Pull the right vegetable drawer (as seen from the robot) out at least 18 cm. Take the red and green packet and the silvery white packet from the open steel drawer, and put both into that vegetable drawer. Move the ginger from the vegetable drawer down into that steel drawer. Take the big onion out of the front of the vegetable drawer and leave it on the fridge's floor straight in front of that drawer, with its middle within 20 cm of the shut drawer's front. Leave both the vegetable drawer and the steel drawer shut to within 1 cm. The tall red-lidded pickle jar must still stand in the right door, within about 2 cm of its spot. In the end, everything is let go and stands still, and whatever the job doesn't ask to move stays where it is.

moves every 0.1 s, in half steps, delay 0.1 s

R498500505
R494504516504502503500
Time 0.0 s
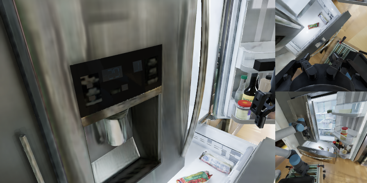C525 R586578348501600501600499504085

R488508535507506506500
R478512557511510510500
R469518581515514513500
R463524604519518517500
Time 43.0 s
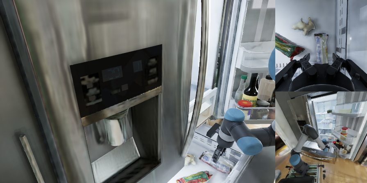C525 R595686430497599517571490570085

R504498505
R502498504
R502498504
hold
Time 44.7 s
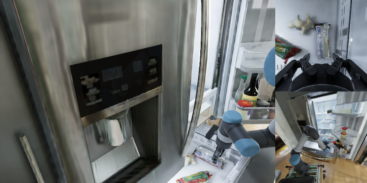C525 R595691432498598517568488572085

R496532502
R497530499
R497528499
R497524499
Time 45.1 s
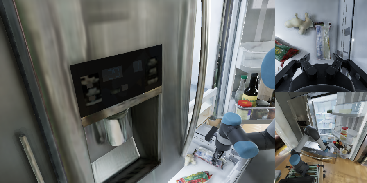C525 R595694433498598517568488572085

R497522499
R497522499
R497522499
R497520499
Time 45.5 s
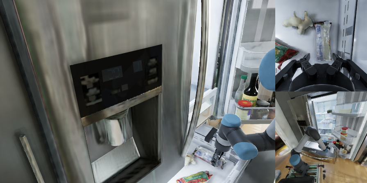C525 R595696433498598517568488572085

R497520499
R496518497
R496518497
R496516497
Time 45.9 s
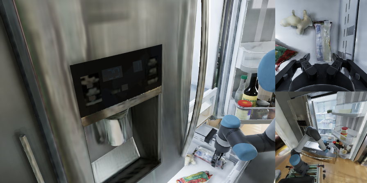C525 R595697433498598517568488572085

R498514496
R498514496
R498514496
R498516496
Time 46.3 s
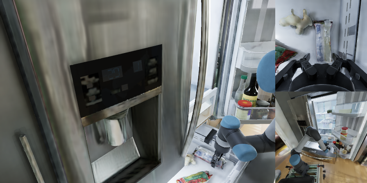C525 R595698433498598517568488572085

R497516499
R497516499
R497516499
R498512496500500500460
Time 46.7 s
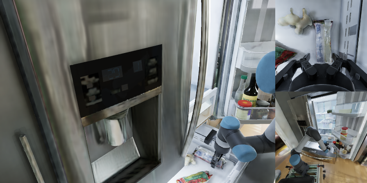C525 R595699433498598517568488572085

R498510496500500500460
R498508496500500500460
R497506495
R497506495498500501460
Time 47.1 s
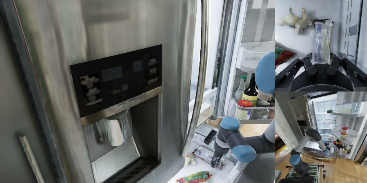C525 R595700434498598518568488572064

R497504495498500501460
R499504494498500501460
R499502494498500501460
R500502496498500501460
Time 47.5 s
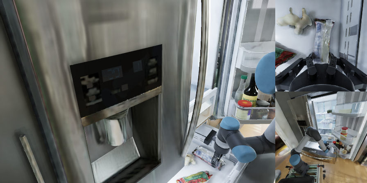C525 R595700434498598518568488572056

R500502496
R500502496
R500502496
R500502496
R500502496
R500502496
R500502496
R500502496
R500502496
R500502496
R499490498
R497454504
R494400511496498502490
R490334516497498504490
R485268511496496506490
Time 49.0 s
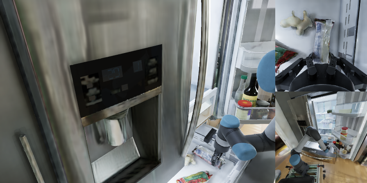C525 R594696434498599517568489573056

R485214496497496508490
R489264492498498505490
R490240469498498505490
R493228443498498505490
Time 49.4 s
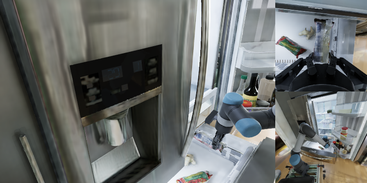C525 R592667435495599515567492574056

R496282449
R496266427498498505490
R497266409499496507490
R496270393499496507490
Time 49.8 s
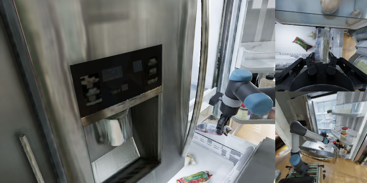C525 R592639429493599514567494574055

R499292390498496505490
R500340407
R502392433
R501436460
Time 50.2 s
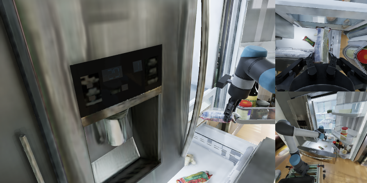C525 R591615417491599513566497575055

R501466478
R501482488
R499490494
R500492496
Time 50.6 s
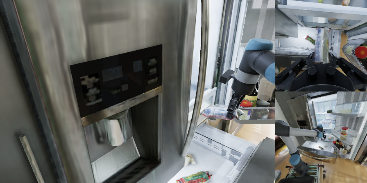C525 R591610414490599512566497575055

R501494497
hold
hold
hold
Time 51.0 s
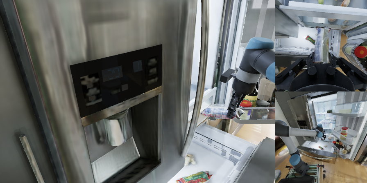C525 R591609413490599513566497575055

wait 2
R494500507
R481490525499500503490
R459476550
R432460581499498507490
R403448608497498508490
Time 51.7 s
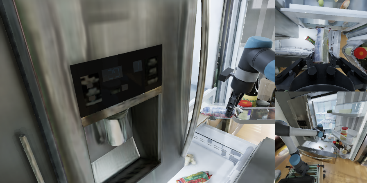C525 R589607415490599512565497576055

R373438629496496511490
R344432642496496511490
R320432649495494513490
R301434645495494513490
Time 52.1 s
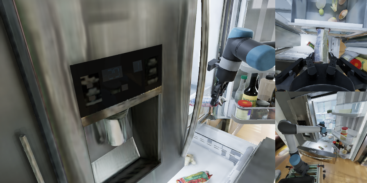C525 R576601429486598511564501576055

R288440633495494513490
R284448615494494511490
R288460595494494511490
R301470576494494510490
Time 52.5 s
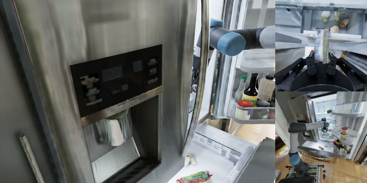C525 R552593446480598508562506578055

R322480555494494510490
R352488539494496507490
R390494525495498504490
R427498514
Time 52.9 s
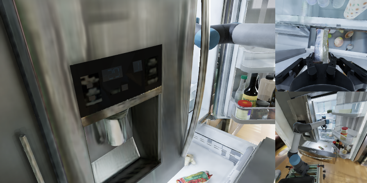C525 R531590453476597505560510579055

R458500509
R476502505
R486502504
R492502502
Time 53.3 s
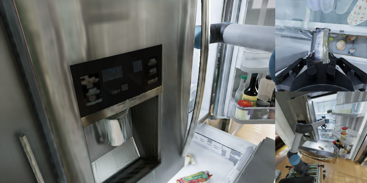C525 R524589455476597504560511579055

hold
hold
hold
R504500500
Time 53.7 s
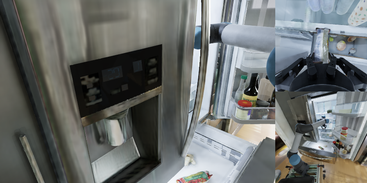C525 R523590455476597504560512579055

R504500500
R504500500
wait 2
R502496499
R502496499
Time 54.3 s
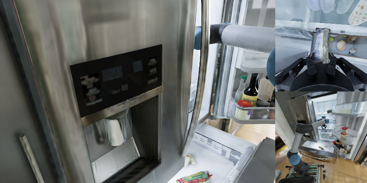C525 R523590455476597504560512579055

R500496500
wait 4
R499524503
R497586504496500502490
R500672500495500503490
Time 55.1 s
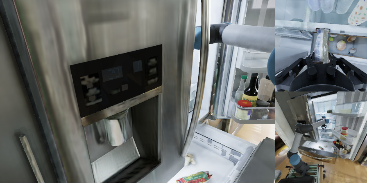C525 R523590455476597504560511579055

R506758489490500502490
R507730486490500502490
R514762469488500503490
R500500500500500500460
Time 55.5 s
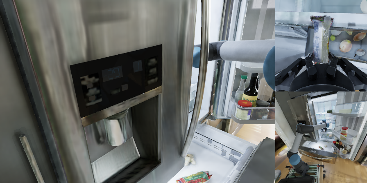C525 R523608455474596504560513579058

R500500500500500500460
R500508500500500500460
R500508500500500500460
R500508500500500500460
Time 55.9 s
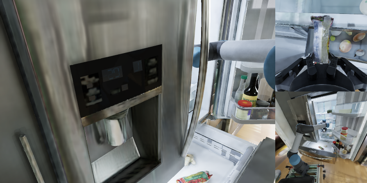C525 R523607456474596504560513579055

R499508498
R499506498
R499506498
R499506498
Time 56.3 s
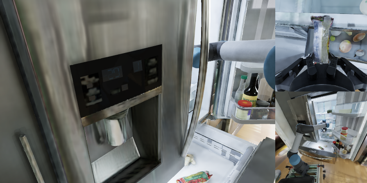C525 R523607456474596504560513579055

R499504498
R499504498
R502494499
R504484498498504501490
R505472497
R505462497498506501490
R506454499500506500490
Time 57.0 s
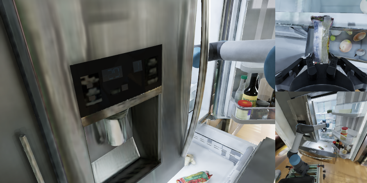C525 R523607455474596504560513579055

R505448502500508500490
R505446502501510502490
R506446504501512502490
R507450506499518503490
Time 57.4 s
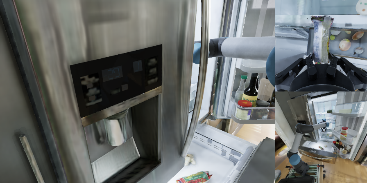C525 R524603455474596503562514577055

R506454508499522503490
R505458511497532504490
R504464514495540504490
R504470518494550505490
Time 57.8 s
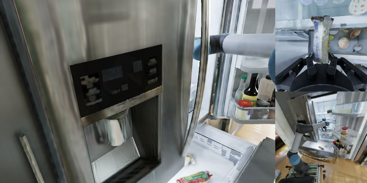C525 R524599455474596504569516571055

R503474521494556505490
R502478523494562505490
R503480525494564505490
R503480525492566506490
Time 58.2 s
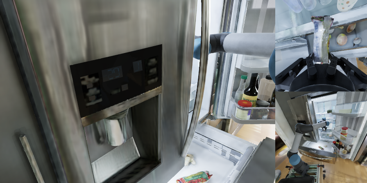C525 R525598456473596507582519553055

R503482525492566506490
R501484526491566504490
R501486526491566504490
R499490527491566504490
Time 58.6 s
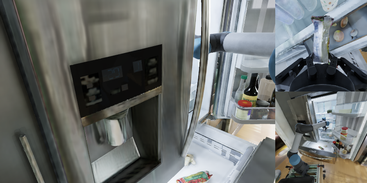C525 R525597459474596510593523528055

R499494527491566504490
R496496529492566506490
R496498529492566506490
R493500532492566506490
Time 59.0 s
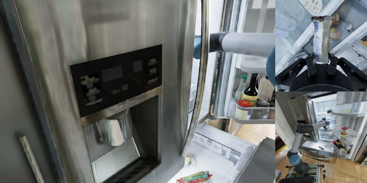C525 R525596461475596513597525500055

R491502533491566504490
R490506536491566504490
R488508536491566504490
R488510536489566505490
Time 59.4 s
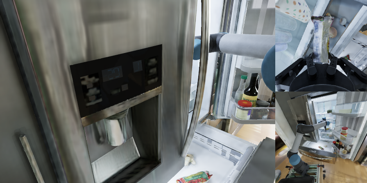C525 R524597465477596515593526473055

R488510536489566505490
R489512534492562506490
R489514532492558506490
R490518527493548503490
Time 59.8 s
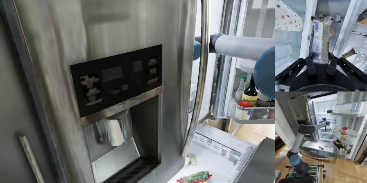C525 R523599469480596517581526448055

R491522522495540503490
R492528517496528502490
R494532511498520501490
R497524508500512500490
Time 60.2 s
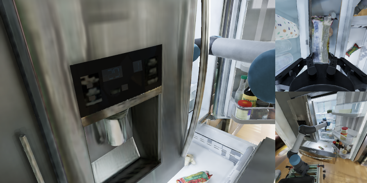C525 R522602471482597517570525434055

R498524505500506500490
R498526505
R499526503
R499526503
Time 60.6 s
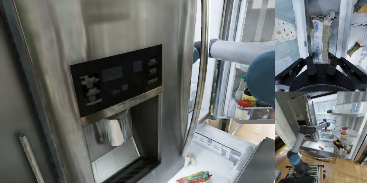C525 R522605472482597518568525431055

R499526503
R499526503
R499524503
R499522503
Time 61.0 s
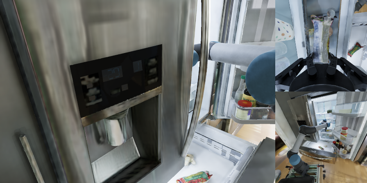C525 R522607472482597518568525431055

R498520501
R498518501
R498516501
R499516503
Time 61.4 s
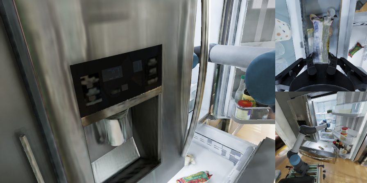C525 R522610472482597518568525431055

R499514503
R499512503
R499512503
R501510502
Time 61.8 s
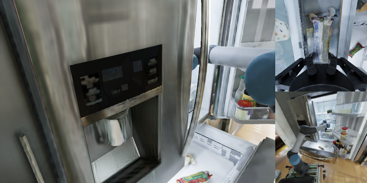C525 R522611472482597518568525431055

R500510500
R500510500
R501510502
R499510503
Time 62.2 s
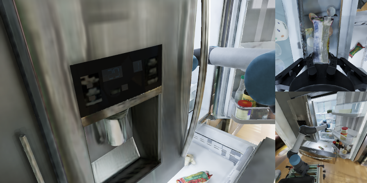C525 R522612472482597518568525431055

R499508503
R499510503
R499510503
R499510503
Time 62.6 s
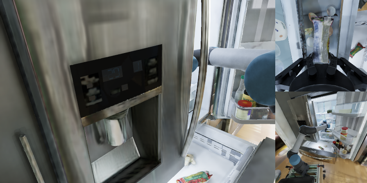C525 R522613472482597518568525431055

R499508503
R501506502
R501504502
R500504500
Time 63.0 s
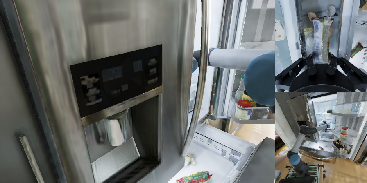C525 R522614472482597518568525431055

hold
hold
hold
hold
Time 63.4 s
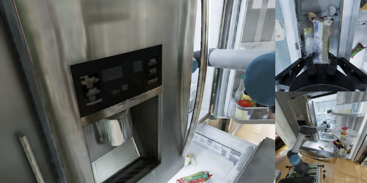C525 R522615472482597518568525431055

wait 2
R507498492
R516498483
R519498480
R527496474
R530496470
R528496471
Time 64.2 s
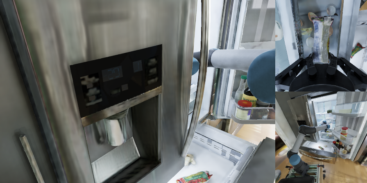C525 R524615470482597518568525431055

R531496468
R533496467
R530496470
R531496468
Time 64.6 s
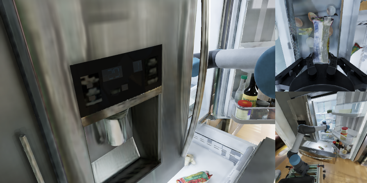C525 R527615467482597518568525431055

R533496467
R530496470
R531496468
R531496468
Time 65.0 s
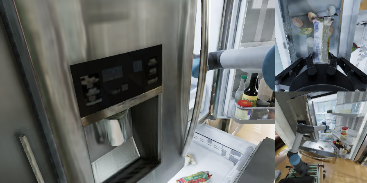C525 R531615463482597518568525431055

R530496470
R528496471
R528496471
R527496472
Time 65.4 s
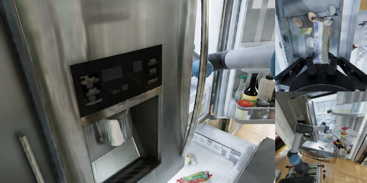C525 R534615460482597518568525431055

R524496476501502502490
R522494476
R519494480
R517494481
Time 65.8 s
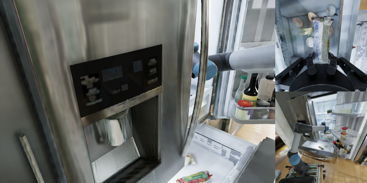C525 R537615457482597519567526431055

R516496483
R516496483
R515496484
R512494488
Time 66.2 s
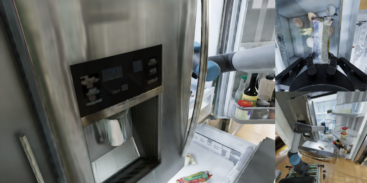C525 R539615455482597519567526430055

R512494488
R510496489
R509494491
R509494491
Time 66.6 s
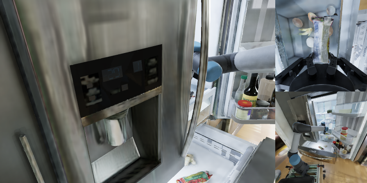C525 R540615453482597519567526430055

R509494491
R507494492
R507494492
R507494492
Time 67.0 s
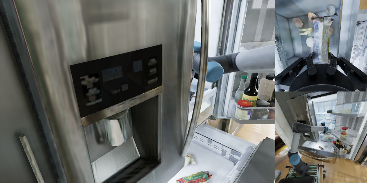C525 R541615453482597519567526430055

R507494492
R507494492
R507494492
R507494492
